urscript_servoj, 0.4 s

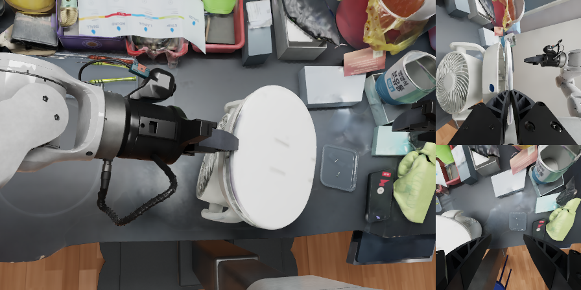R joints -5 -1 -4 -137 168 27 -72, 259 -215 245, 9 18 -98, -22 -96 -19, 59. L joints 158 5 -125 -123 -124 41 -23, 239 90 265, -4 -92 -40, -9 -39 91, 8. Camera 152 196 712, 19 -18 -97, -3 -98 18
servoj([-0.0863, -0.0194, -0.0673, -2.3986, 2.9314, 0.4747, -1.2554]) # right
rq_move(87) # right
servoj([2.7651, 0.0797, -2.1780, -2.1387, -2.1655, 0.7217, -0.3939]) # left
rq_move(232) # left

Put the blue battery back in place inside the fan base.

rq_move(83) # right
servoj([2.7714, 0.0891, -2.1745, -2.1341, -2.1626, 0.7127, -0.3956]) # left
rq_move(255) # left
